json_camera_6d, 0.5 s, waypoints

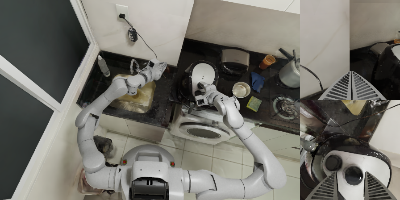R 328 -74 1108, -6 -31 95, -31 -90 -31, 58. L 97 -232 1131, 56 -47 68, 78 58 -24, 0. Camera 1289, 1 -40 -92
{"right": {"position": [0.328, -0.074, 1.108], "rotation": [-0.948, 0.314, 0.045, -0.312, -0.898, -0.310], "gripper": 0.058}, "left": {"position": [0.097, -0.232, 1.131], "rotation": [0.280, -0.667, -0.690, 0.778, 0.580, -0.244], "gripper": 0.000}}

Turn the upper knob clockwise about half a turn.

{"right": {"position": [0.329, -0.079, 1.107], "rotation": [-0.947, 0.316, 0.049, -0.315, -0.895, -0.314], "gripper": 0.058}, "left": {"position": [0.097, -0.232, 1.131], "rotation": [0.280, -0.667, -0.690, 0.778, 0.579, -0.244], "gripper": 0.000}}
